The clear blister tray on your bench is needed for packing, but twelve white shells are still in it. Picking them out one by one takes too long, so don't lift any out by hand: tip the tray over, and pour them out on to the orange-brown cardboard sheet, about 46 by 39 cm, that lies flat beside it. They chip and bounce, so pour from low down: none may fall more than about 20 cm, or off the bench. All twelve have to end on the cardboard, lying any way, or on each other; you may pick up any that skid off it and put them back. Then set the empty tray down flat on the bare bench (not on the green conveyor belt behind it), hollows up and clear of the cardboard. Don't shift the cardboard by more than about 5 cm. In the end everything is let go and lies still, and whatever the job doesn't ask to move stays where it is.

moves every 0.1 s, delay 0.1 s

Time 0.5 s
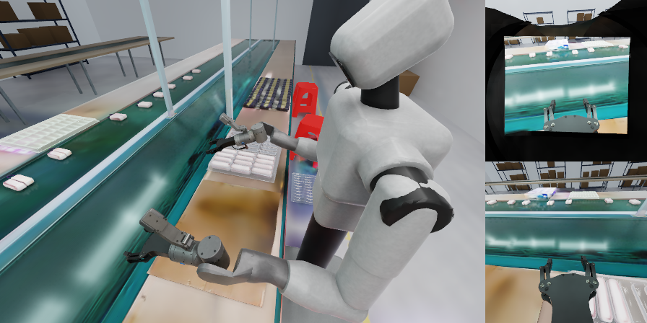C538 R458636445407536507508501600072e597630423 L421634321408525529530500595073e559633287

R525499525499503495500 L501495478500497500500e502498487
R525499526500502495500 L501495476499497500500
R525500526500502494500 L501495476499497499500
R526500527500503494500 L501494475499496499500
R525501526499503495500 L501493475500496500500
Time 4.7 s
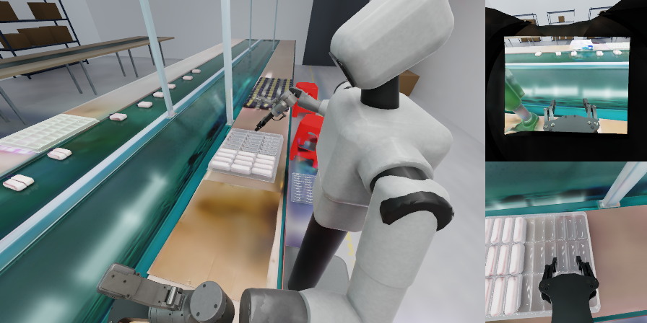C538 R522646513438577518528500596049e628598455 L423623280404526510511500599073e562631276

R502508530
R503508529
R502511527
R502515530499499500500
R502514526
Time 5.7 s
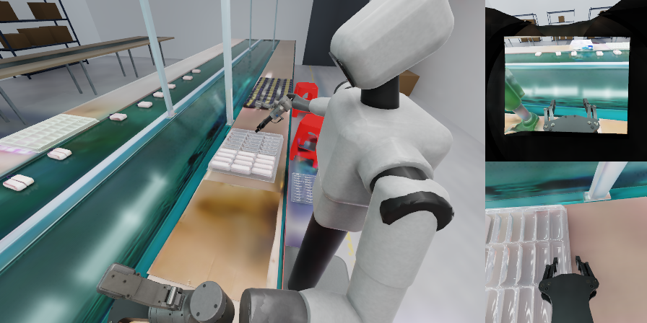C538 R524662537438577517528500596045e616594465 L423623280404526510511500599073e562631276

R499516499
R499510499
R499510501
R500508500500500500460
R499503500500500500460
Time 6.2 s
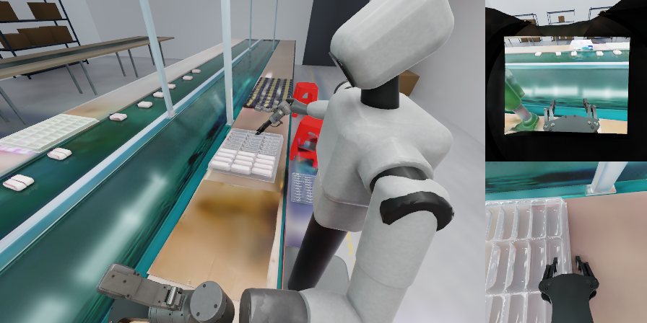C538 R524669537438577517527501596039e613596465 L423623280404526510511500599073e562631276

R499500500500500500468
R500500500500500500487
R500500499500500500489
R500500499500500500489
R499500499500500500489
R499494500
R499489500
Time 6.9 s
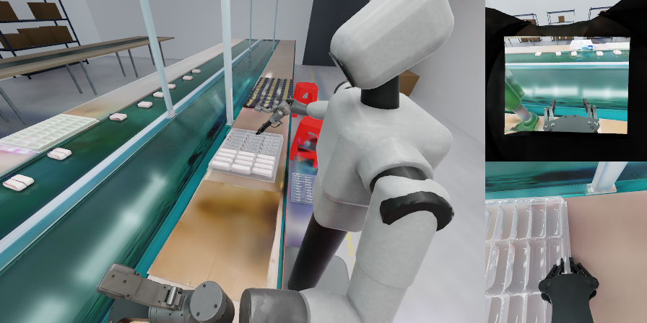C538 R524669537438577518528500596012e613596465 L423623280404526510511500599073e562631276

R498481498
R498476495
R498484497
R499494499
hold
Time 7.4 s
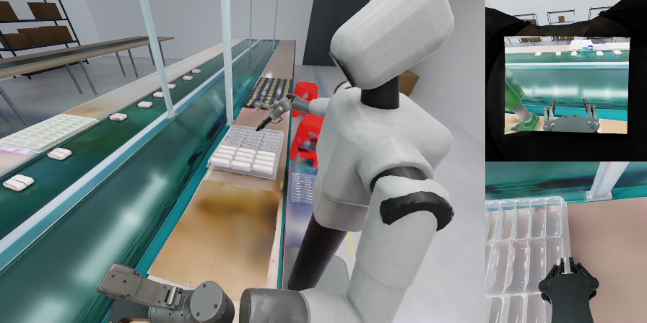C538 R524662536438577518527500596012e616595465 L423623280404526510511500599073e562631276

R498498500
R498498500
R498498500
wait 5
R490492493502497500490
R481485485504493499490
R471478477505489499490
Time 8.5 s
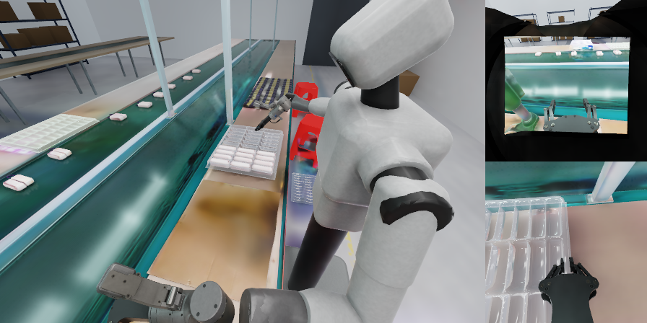C538 R521660534438576517525499597012e616594465 L423623280404526510511500599073e562631276

R466476472506487499490
R468477473506488499490
R473480477505490499490
R476483479505491500490
R484489486503494500490
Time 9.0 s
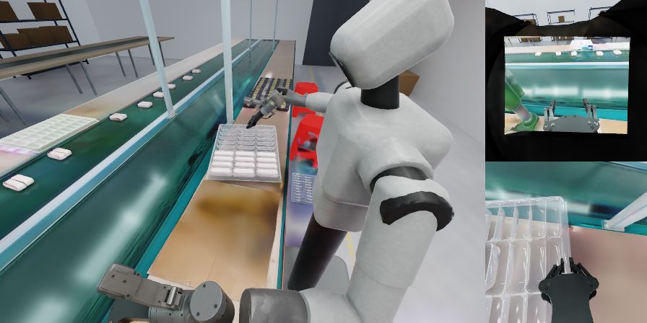C538 R505649522436576512505489599012e614590468 L423623280404526510511500599073e562631276

R485489485503494500490
R481486481504493500490
R477482478505491500490
R484488485503494500490
R485488484503494500490
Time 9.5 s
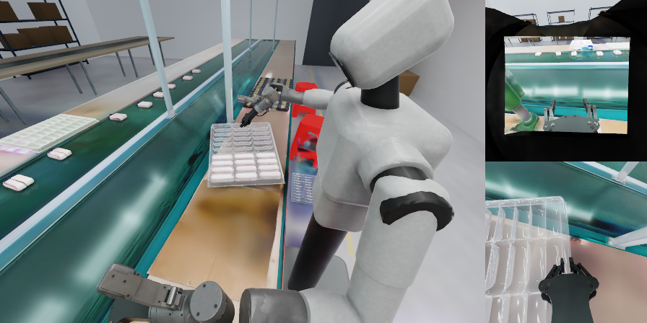C538 R497642513435575509494483598012e611587470 L423623280404526510511500599073e562631276

R482486480504493500490
R478482477505492501490
R486489484503495501490
R487488483503494501490
R484486479504493500490
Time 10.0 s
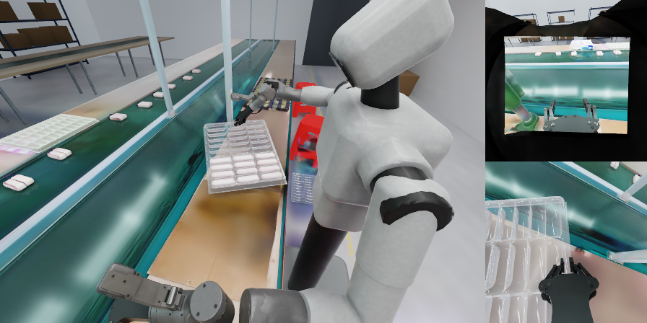C538 R488635503433574506483477596012e608584473 L423623280404526510511500599073e562631276

R480482475505492501490
R486487483504495501490
R487488483504495501490
R484486479504493501490
R481482474504492502490
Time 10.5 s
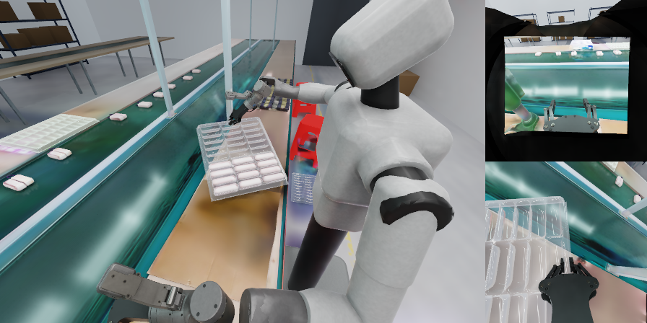C538 R480628493432573503472470591012e604581475 L423623280404526510511500599073e562631276

R486487483503495501490
R486487482503495502490
R484484478505493502490
R481482472505492502490
R487487481503495502490
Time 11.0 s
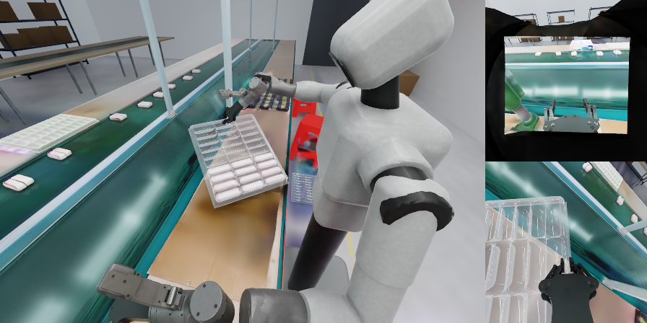C538 R472620482430571501463462585012e598580476 L423623280404526510511500599073e562631276

R487487481502495502490
R486486476504493502490
R483481470504492503490
R488487480503495502490
R489487480503494503490
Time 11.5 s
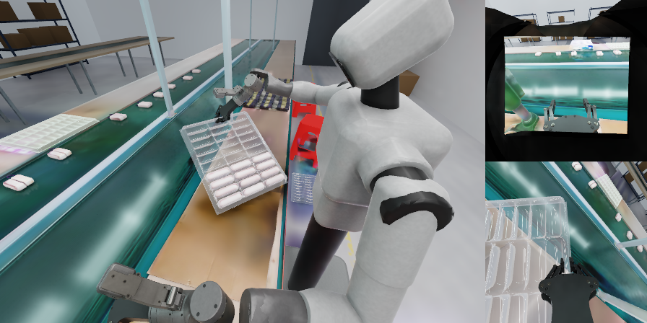C538 R465613470428569497455456578012e591582476 L423623280404526510511500599073e562631276

R488486475504493503490
R486483469504492503490
R490487479503495502490
R490487479503495503490
R488486474504493503490
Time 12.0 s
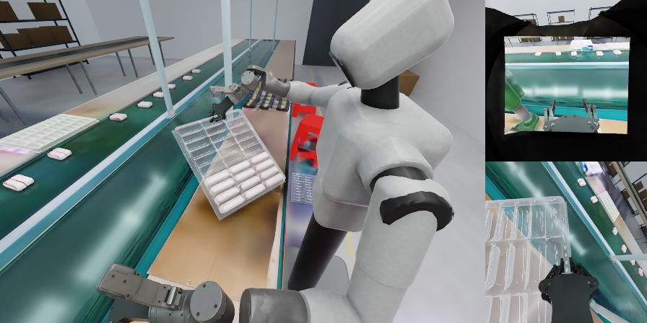C538 R459606459425566494449449570012e585583475 L423623280404526510511500599073e562631276

R486483468504492504490
R490487479502495503490
R491488479502494503490
R489486474504493503490
R487483468504492504490
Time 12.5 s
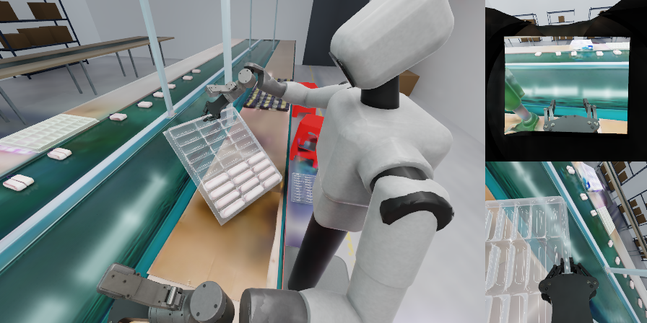C538 R454599447423563489444443560012e578584474 L423623280404526510511500599073e562631276

R490488478502495503490
R491489479503494503490
R490487473504493504490
R488483468503492505490
R492488478502494503490
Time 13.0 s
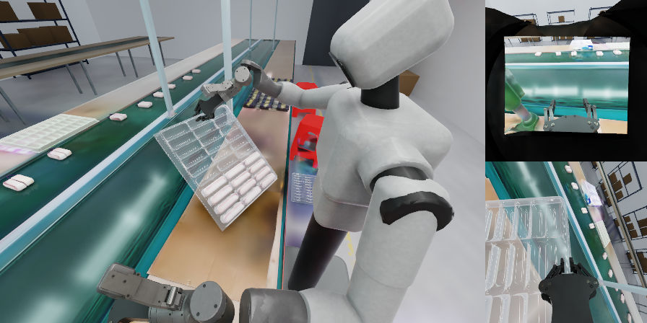C538 R449592433421559483442436550012e570585472 L423623280404526510511500599073e562631276

R493489479503494503490
R492487474504493505490
R491484467503492505490
R494489477502494504490
R494489478502494504490
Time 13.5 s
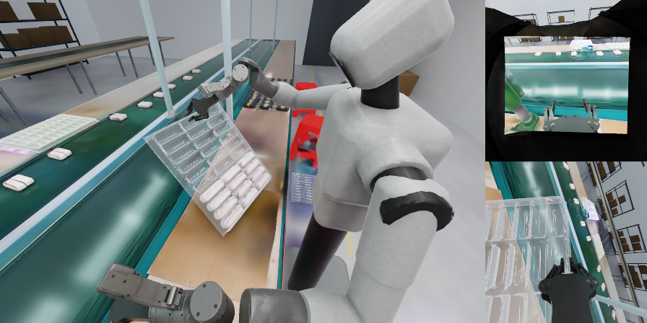C538 R445586420420554476441430539012e562585469 L423623280404526510511500599073e562631276

R493487473503493505490
R492485466503492505490
R494490478502495504490
R494490478502494504490
R493487473503492505490
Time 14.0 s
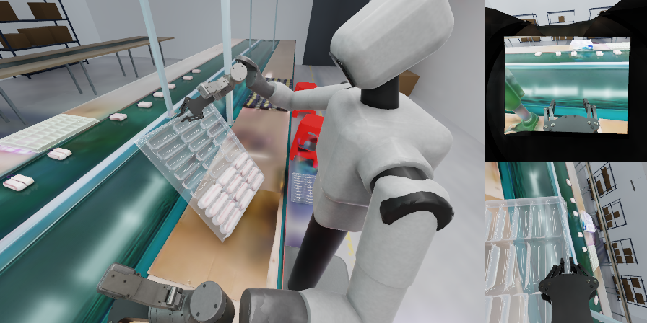C538 R442580407419549469442424529012e555584466 L423623280404526510511500599073e562631276

R492485467503491506490
R494490478502494505490
R496490478501494505490
R495488472502492506490
R495486466502491507490
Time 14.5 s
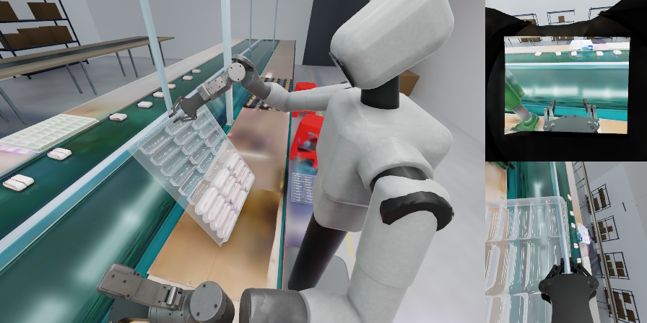C538 R440573393420543459446418518012e549584462 L423623280404526510511500599073e562631276

R496490478501494505490
R497491478501494505490
R497489472502492507490
R498487465502490508490
R498492480501494505490
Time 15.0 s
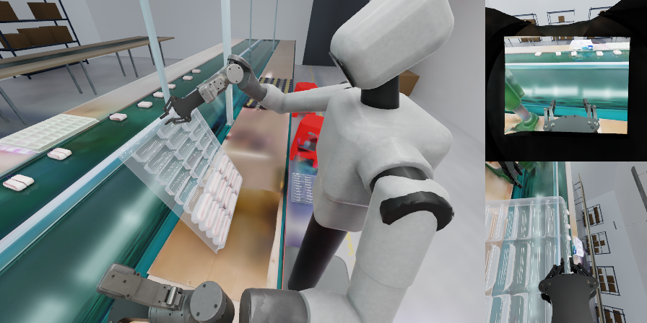C538 R439568378422536448454412508012e544584457 L423623280404526510511500599073e562631276

R499493480500494505490
R500490472500491508490
R501490470501490508490
R504492471500490509490
R507490469500489511490
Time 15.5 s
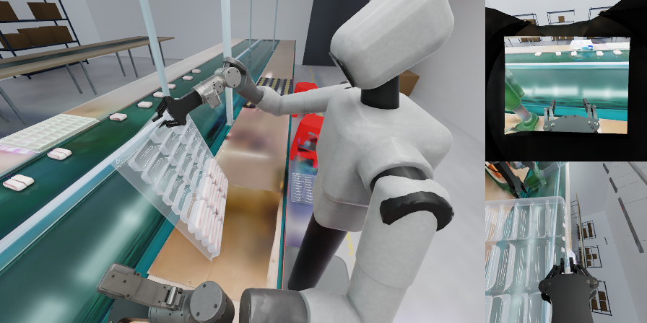C538 R439562365427527437465406501012e540585453 L423623280404526510511500599073e562631276

R506496477500491507490
R507498477499490507490
R509498472498487510490
R514501474498488511490
R517503482497490511490
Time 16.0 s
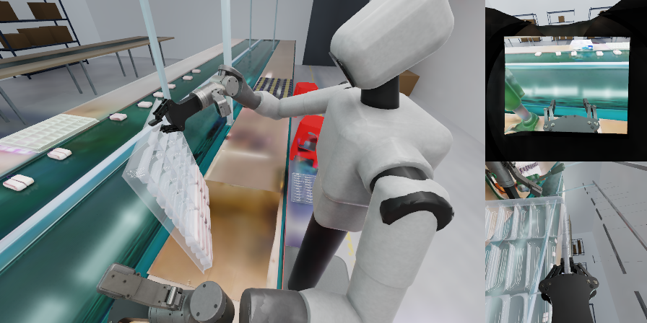C538 R444559350439513422483402497012e539588450 L423623280404526510511500599073e562631276

R527503493497493512490
R533503502496496512490
R521502503498498507490
R521503505498499507490e519507513
R529500509497500510490
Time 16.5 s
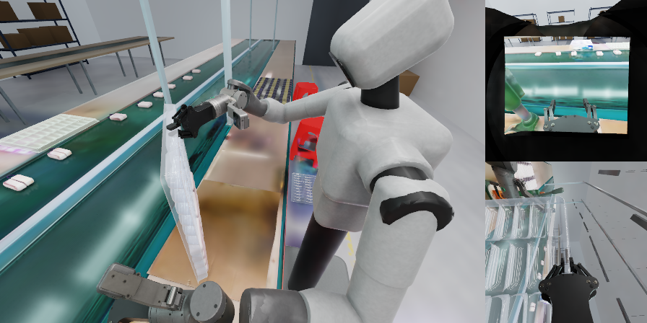C538 R456559348445499417502400501012e547595453 L423623280404526510511500599073e562631276

R527504506498500507490
R527504507497500508490
R531503510496500510490
R527506507498499507490
R527508507498499507490
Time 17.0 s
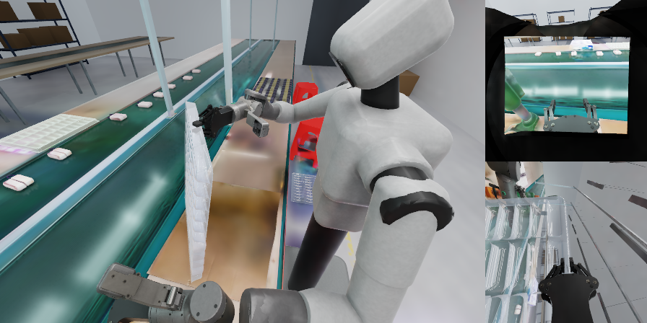C538 R471560353446486417518402505012e560598461 L423623280404526510511500599073e562631276

R531507509497500510490
R526509507498500507490
R526510507497500507490
R530511509497500510490
R525512507498499506490
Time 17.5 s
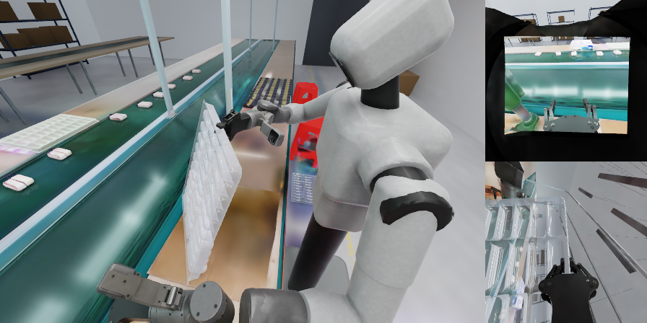C538 R485563357449473418534407510012e575599465 L423623280404526510511500599073e562631276

R524514507497500506490
R528516508497500509490
R523517506498500506490
R522519506498500506490e522501500
R527520507497500509490e523502499
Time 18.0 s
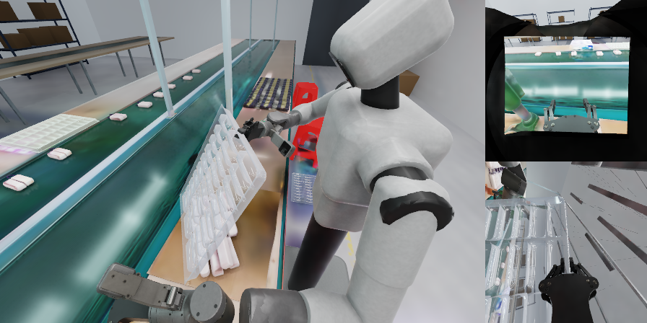C538 R498569361455462419548413514012e587598468 L423623280404526510511500599073e562631276

R520519507497500506490
R518521506498500506490
R520521506498500508490
R517522505498500505490
R510515503498500503490
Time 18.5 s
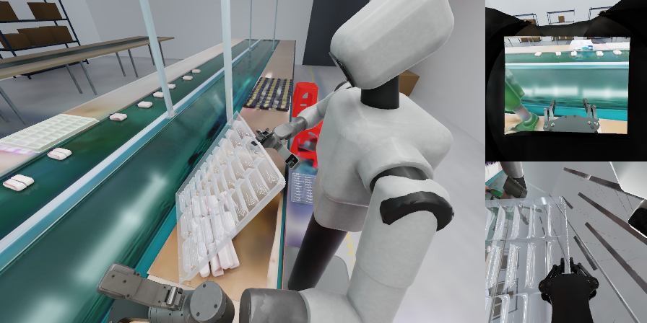C538 R509577364462451421561423518012e595598468 L423623280404526510511500599073e562631276

R509512503499500503490
R509511502499500503490
R508512502499500502490
R507510501499500502490
R506509501499500502490
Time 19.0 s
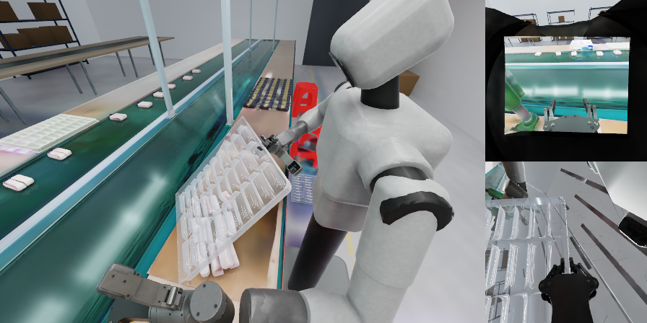C538 R514582365465447423566427520012e598599467 L423623280404526510511500599073e562631276

R505508501499500502490
R505508501500500502490
R505508501500500502490
R504506501
R502504500
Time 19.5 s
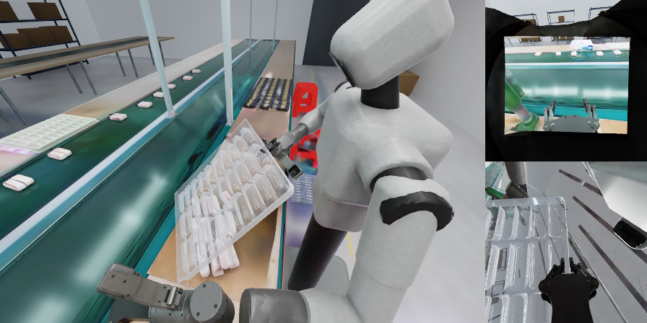C538 R516584366467445423569430520012e599600466 L423623280404526510511500599073e562631276

R502503499
R502502499
R501502499
R501502499
hold
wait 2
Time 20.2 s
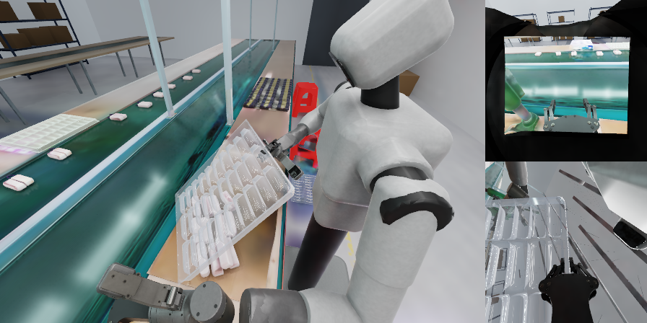C538 R516585366467445423569430520012e598600467 L423623280404526510511500599073e562631276

hold
R492487504500498498490
R484474509501495496490
R477460509503495496490
R472454507504495494490
R471451503504496493490
R468452500505498492490
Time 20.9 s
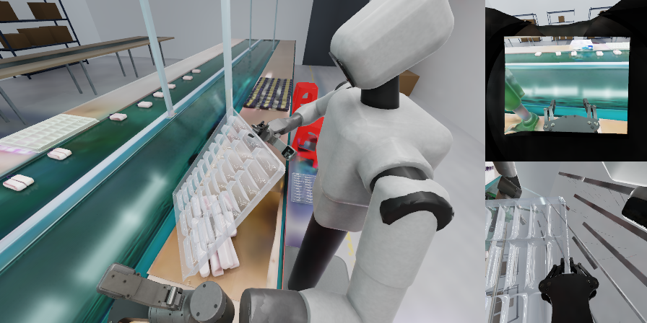C538 R505570370466452419557421523012e593594470 L423623280404526510511500599073e562631276

R471455512505500491490
R474457524505501491490
R478469527506502492490
R481476527505503494490
R482481527504503493490
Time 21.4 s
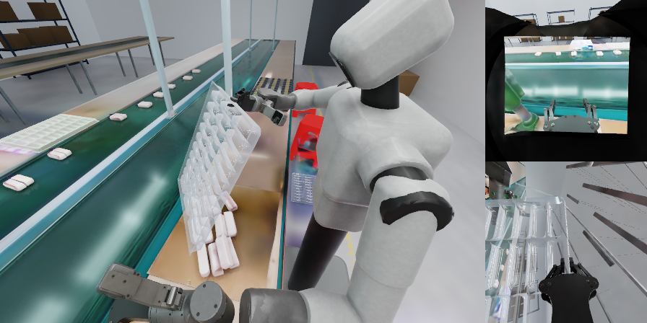C538 R490552379457466416540410516012e587585475 L423623280404526510511500599073e562631276

R489487517503502496490
R489488518503504496490
R486487524503506491490
R485485526504506492490
R487487528504508492490
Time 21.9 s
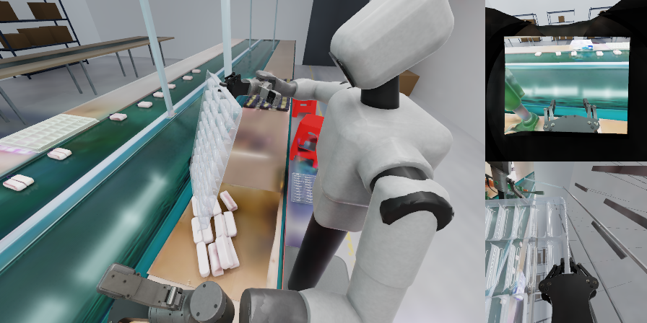C538 R483546390447477419527404509012e589576477 L423623280404526510511500599073e562631276

R487488532503511490490
R492491522503508493490
R492493521503508493490
R487494528502511490490
R491494521502508494490
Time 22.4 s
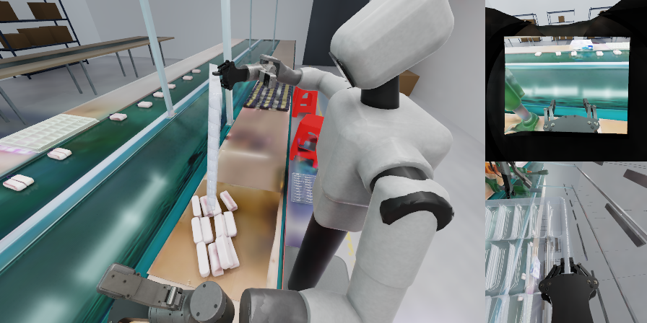C538 R476542404431491428511401502012e595567479 L423623280404526510511500599073e562631276

R494495522501508494490
R492497531500512490490
R494496523501509494490
R496496523501508494490
R495498531499512490490
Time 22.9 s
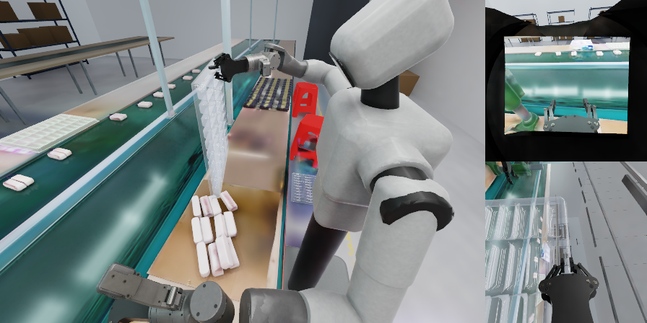C538 R473541415421501439498400501012e599561479 L423623280404526510511500599073e562631276

R496496524500509494490
R496499523500508494490
R494502531498512491490
R496499523499509494490
R498501522499508494490
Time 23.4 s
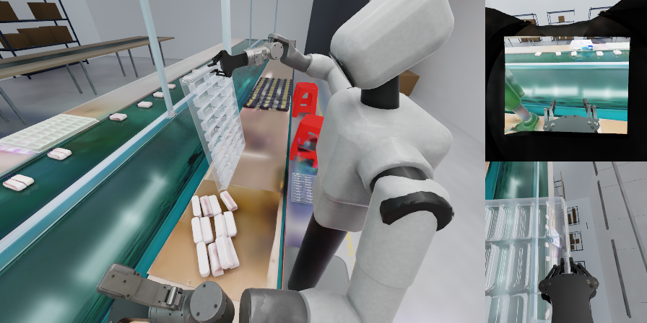C538 R470542430411514456481402505012e603557478 L423623280404526510511500599073e562631276

R497504530497511492490
R498502524498509494490
R500504524498508494490
R500507530497510493490
R500506529498509494490
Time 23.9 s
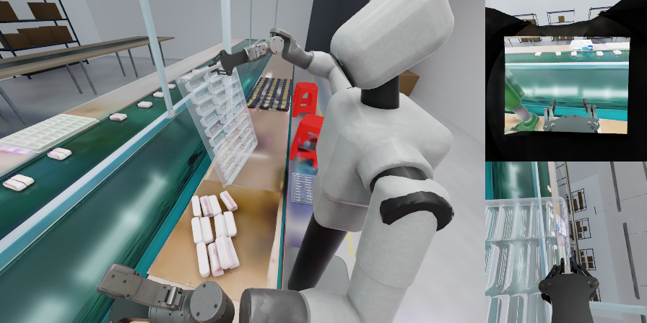C538 R469546444408525470470406514012e604556478 L423623280404526510511500599073e562631276

R501508527497509494490
R501511532495510492490
R501511528496509493490
R500511527496509494490
R501515529495510493490
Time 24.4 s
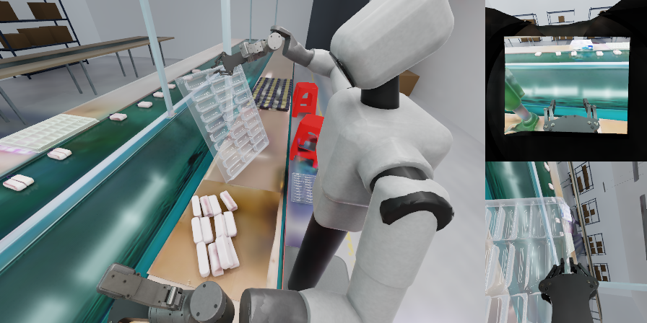C538 R469551459408535484462411526012e606554477 L423623280404526510511500599073e562631276

R501513526495509494490
R503515526495508493490
R505518529494509493490
R505517528494509494490e504493498
R506518528495509494490
